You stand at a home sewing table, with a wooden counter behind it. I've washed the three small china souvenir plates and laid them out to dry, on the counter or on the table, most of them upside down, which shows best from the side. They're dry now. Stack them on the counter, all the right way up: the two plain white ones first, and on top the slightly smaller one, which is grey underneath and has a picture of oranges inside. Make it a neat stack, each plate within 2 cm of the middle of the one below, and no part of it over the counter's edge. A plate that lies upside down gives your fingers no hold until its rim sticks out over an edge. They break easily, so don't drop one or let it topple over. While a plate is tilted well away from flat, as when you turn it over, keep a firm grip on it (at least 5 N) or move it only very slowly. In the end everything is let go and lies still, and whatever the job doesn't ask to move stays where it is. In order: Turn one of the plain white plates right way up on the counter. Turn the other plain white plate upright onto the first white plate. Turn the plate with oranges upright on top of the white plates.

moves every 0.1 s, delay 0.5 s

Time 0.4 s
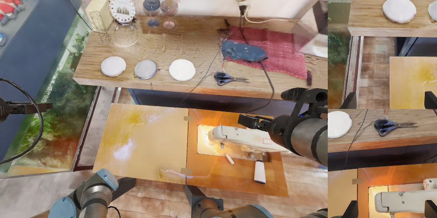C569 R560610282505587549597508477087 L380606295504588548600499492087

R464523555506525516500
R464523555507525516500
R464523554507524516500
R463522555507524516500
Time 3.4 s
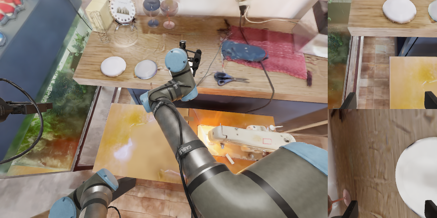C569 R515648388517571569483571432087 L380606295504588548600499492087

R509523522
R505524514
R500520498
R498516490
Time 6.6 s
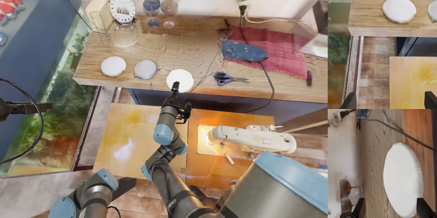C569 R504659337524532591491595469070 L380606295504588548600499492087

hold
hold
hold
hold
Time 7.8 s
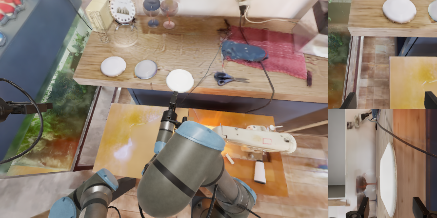C569 R503668336525513596496599487061 L380606295504588548600499492087

R503503508499500500460
R501503504500500500466
R501502500500500500467
R501500500500500500484
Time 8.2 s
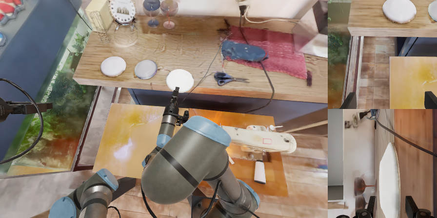C569 R506669345525513596496599487042 L380606295504588548600499492087

R501501500499500500485
R501502500499500500485
hold
hold
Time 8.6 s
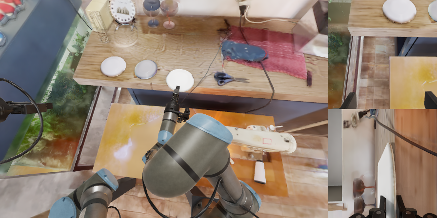C569 R507670347525514596496599487015 L380606295504588548600499492087

hold
hold
hold
hold
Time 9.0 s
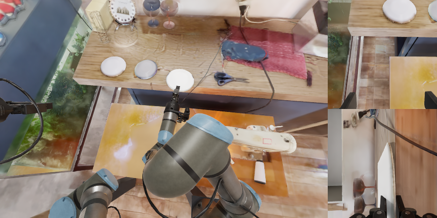C569 R507670347525514596496599486015 L380606295504588548600499492087

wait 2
R500496500
R500491500
R500477500
R501466500499500500490
R501456500498500498486
R501455500497499496489
R500458500496497490492
R500462501495495485494
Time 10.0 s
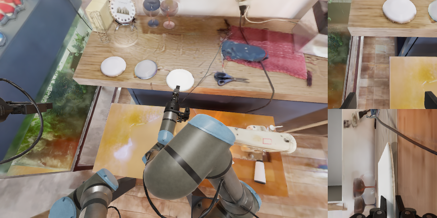C569 R507667347525515596496599486013 L380606295504588548600499492087

R501469501493494477495
R501473502492492473500
R501479502491491468500
R501482503490490465496
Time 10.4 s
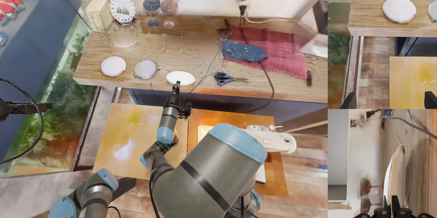C569 R507652347525517595502598482004 L380606295504588548600499492087

R501484502490489463496
R501483502489489463496
R501482502490489463496
R501483503490489463496
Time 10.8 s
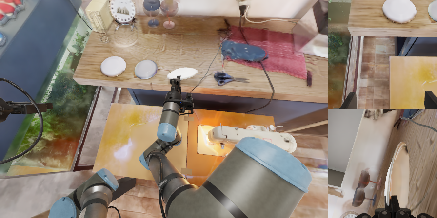C569 R507643348522519596535590474004 L380606295504588548600499492087

R501484503490489463496
R501485503490489463496
R501489503490488463496
R501493503491487463496
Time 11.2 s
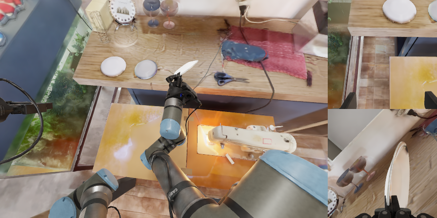C569 R508638349519524595575560471004 L380606295504588548600499492087

R501500503491487464496
R501504503492486464496
R501509503492485464496
R501511503493484464496
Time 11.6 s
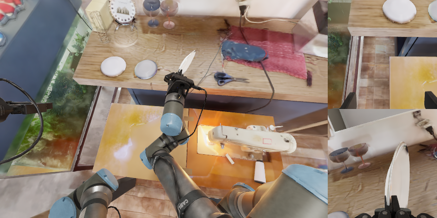C569 R508634350517528594597514478004 L380606295504588548600499492087

R501515503492484464496
R501517503492484464496
R501517502492484463496
R501518502492484463496
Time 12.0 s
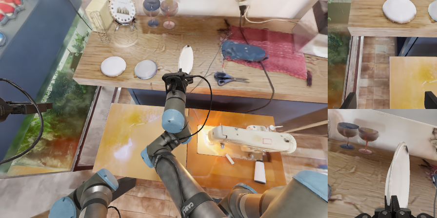C569 R508635351514532594595468497004 L380606295504588548600499492087

R501517503492484464496
R501518503492484464496
R501515503493486467496
R501513503494487470496
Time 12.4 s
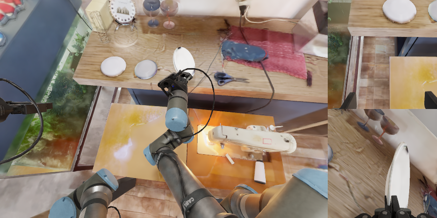C569 R509641351510536593569430519004 L380606295504588548600499492087

R501508502495491480496
R500505502497494487496
R499501501499498495496
R499498501
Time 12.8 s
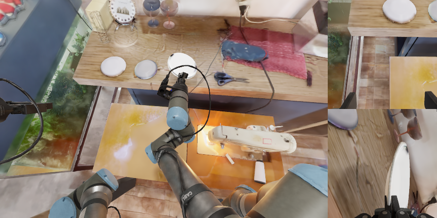C569 R509648352509541591527411537004 L380606295504588548600499492087

R499498500
R499498501
R499498501
hold
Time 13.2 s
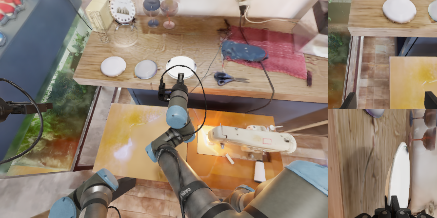C569 R510651353510544589505410543004 L380606295504588548600499492087

hold
hold
R500503503
R500507506
R502517515
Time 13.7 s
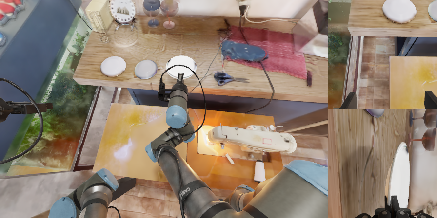C569 R509650353510543590505410543004 L380606295504588548600499492087

R503523521501500500496
R504528525
R503528523502500500496
R503525518
R502522513
R502516507
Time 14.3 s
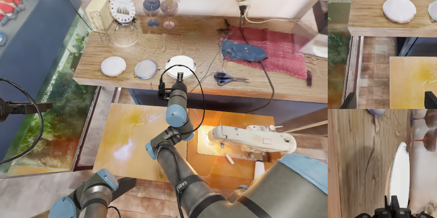C569 R510655357510543590505410542004 L380606295504588548600499492087

R502513504
R501507501
R501503501
hold
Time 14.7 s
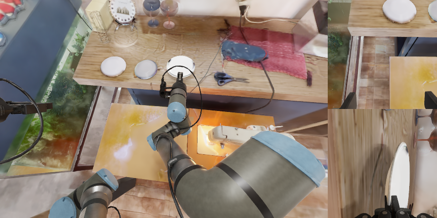C569 R510664364510541591505409541004 L380606295504588548600499492087

hold
hold
hold
R501499500500500500516
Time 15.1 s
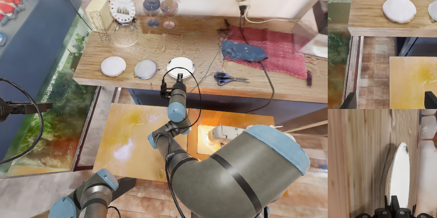C569 R510667365510541591505409541004 L380606295504588548600499492087

R501497500500500500516
R499495491500500500516
R498493482501500500505
R497492473
R497492472
R499483467
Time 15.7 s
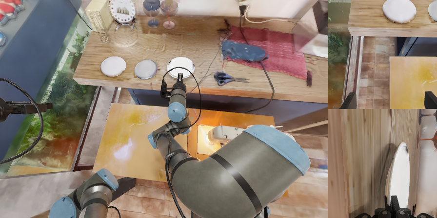C569 R511667365510541591505409541015 L380606295504588548600499492087

R500476464
R504462457500500500506
R505455454500500500506
R507448451500500500510
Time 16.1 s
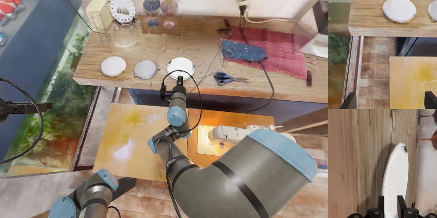C569 R510665358510541591505409540020 L380606295504588548600499492087

R507448451500500500505
R512451452498500500510
R516453452496500501506
R524457454493500501514
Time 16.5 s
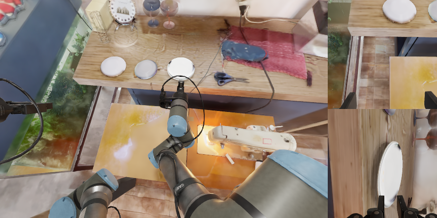C569 R511654343510541591505409540025 L380606295504588548600499492087

R528460454491500501509
R537465455488500502519
R541466456486500502511
R548469457484500503521
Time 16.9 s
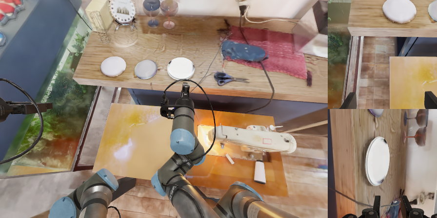C569 R515636326510543590504410543036 L380606295504588548600499492087

R548470458483500502511
R550471458482500502522
R549471458482500502511
R545475462484500502519
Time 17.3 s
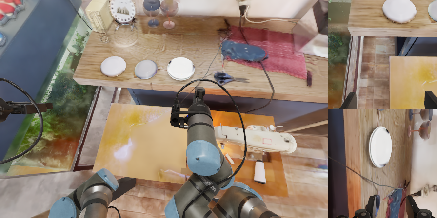C569 R527623310510555583506417555054 L380606295504588548600499492087

R539478466486500502508
R527485477491500501511
R518489484494500501500
R507496494
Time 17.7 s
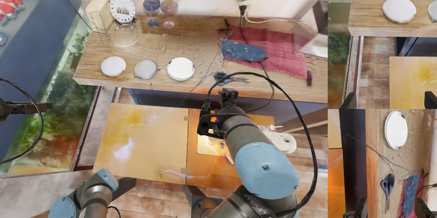C569 R544612295508573568508431572076 L380606295504588548600499492087

R503498497
hold
hold
hold
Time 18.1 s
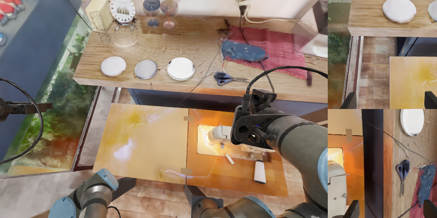C569 R556606285507581558509442581087 L380606295504588548600499492087

L501502505501502502500
L503505510501505504500
L506512525503512509500
L509517535503517512500
L512523550505524517500
L514526556506527519500
